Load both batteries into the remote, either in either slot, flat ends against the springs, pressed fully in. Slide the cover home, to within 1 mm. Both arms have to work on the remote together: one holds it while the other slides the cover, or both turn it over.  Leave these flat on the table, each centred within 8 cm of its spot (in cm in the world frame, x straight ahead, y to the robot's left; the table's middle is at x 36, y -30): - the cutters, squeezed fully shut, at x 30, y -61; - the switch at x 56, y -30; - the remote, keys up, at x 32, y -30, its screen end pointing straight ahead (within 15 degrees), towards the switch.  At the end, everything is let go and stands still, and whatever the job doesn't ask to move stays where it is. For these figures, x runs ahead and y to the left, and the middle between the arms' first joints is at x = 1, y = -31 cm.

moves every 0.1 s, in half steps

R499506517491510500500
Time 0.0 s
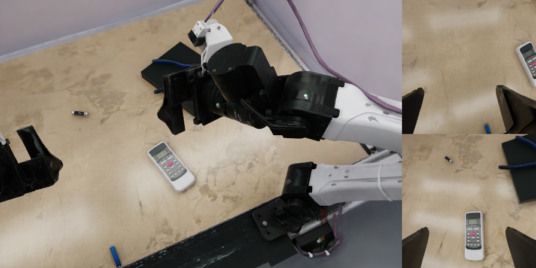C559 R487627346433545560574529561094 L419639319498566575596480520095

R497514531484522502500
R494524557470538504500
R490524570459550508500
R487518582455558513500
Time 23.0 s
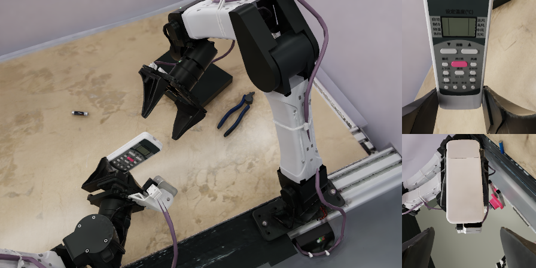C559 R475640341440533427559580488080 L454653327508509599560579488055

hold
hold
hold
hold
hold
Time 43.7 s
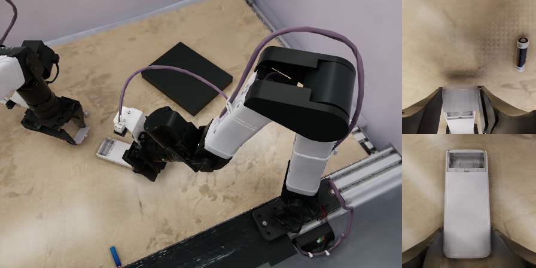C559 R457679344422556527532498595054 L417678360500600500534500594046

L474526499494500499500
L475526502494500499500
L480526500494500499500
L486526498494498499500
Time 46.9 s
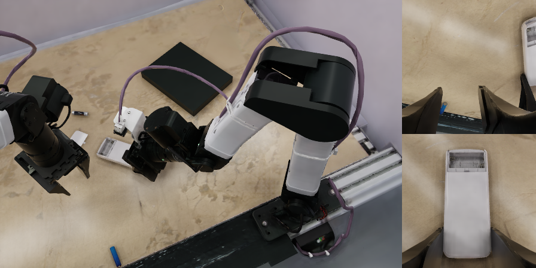C559 R457679344422556527532498595054 L430665320492599506566501575048

L563496375527544519495
L567504381528542517492
L571512381528538517495
L566522402526530516494
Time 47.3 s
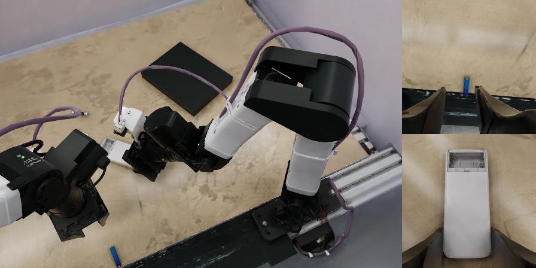C559 R457679344422556527532498595054 L443665297488598517586502551040

L561528422525520513500
L545530459522508510500
L533530480519502506500
L517522501515496505500
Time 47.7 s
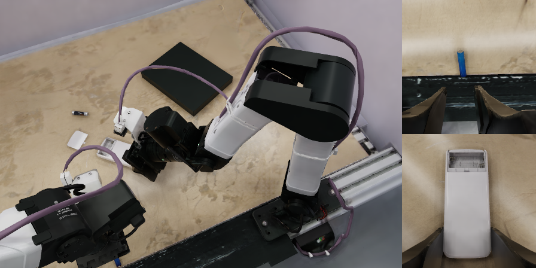C559 R457679344422556527532498595054 L452668287486596525591503540038

L505518509512494503500
L496512509510492502500
L493508510510494502500
L492510507508494501500
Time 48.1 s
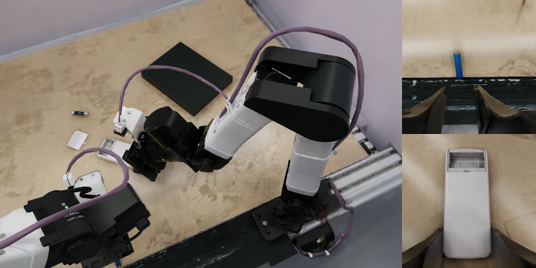C559 R457679344422556527532498595054 L452669288485595526591502542038

L493510506508496501500
L494508504506496501500
L498502505
L502498505
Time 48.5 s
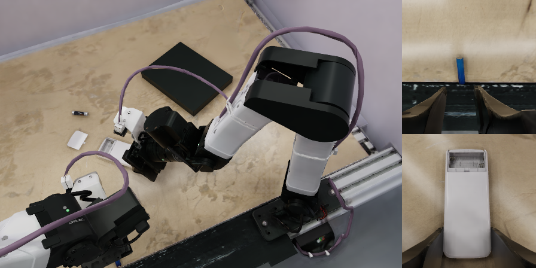C559 R457679344422556527532498595054 L451671288484595528590503544038

L503496503
hold
hold
hold
hold
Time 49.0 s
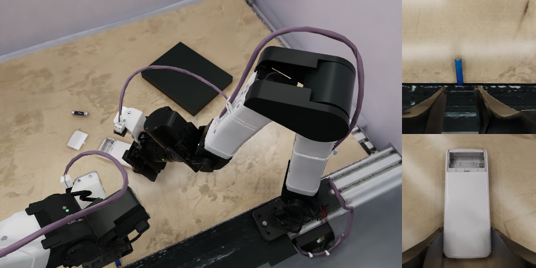C559 R457679344422556527532498595054 L452671289484594529590502544038

hold
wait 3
L501518494499498502500
L501532487499494502500
L502542486499492502500
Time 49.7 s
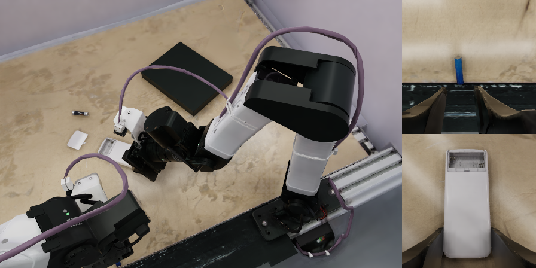C559 R457679344422556527532498595054 L452672287484594529590501544038

L500542489499490502500
L502538496500492500500
L504532502
L504530502
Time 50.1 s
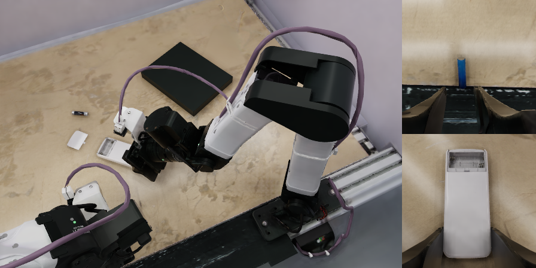C559 R457679344422556527532498595054 L452676286484594528588501547038

L504526502
L502526501
L499528502
L499528502
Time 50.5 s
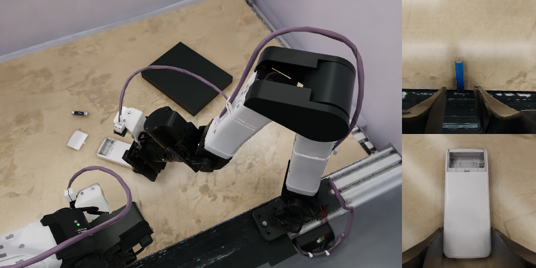C559 R457679344422556527532498595054 L452679286484594529588500547038

L497524501
L499516502
L499512502
L497512501
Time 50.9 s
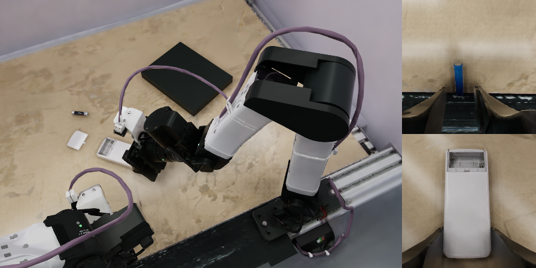C559 R457679344422556527532498595054 L452680286485594529588500547038

L496512500
L496512500
L496510500
L496506500
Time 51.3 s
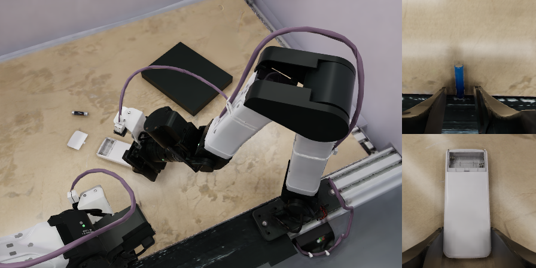C559 R457679344422556527532498595054 L452681286483595528588501547038

hold
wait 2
L499504497
L500508496
L500508496
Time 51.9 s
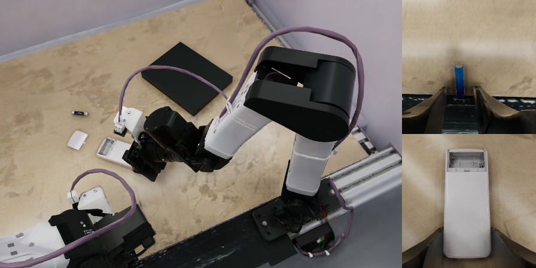C559 R457679344422556527532498595054 L452681286483594528588501547038

L499508497
L499508497
L499508497
L499508497
L499508497
L499508497
L499508497
L499500497
L499492497
L500492496499500502463
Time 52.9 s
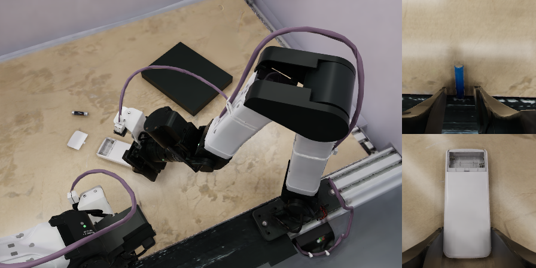C559 R457679344422556527532498595054 L452681286483594529588501547032

L500494496499500502463
L501494498500500500475
L501494498500500500492
L501494498500500500492
L501494498500500500492
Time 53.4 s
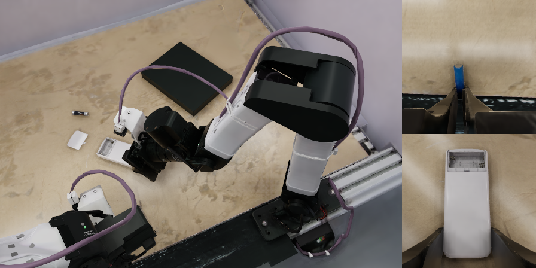C559 R457679344422556527532498595054 L452681286483594529588501548009

L501494498
L501494498
L502494501
L504494502
